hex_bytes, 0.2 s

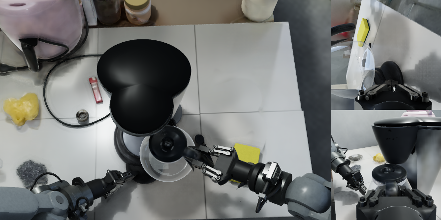R 61 1078 281, -83 38 41, 44 0 90, 29. L -79 1224 264, 74 53 42, -41 84 -35, 0. Camera 1244, 0 94 35, 100 0 0

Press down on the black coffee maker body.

7EB7FD816800800800FFF7FA7FD804800800800FFF
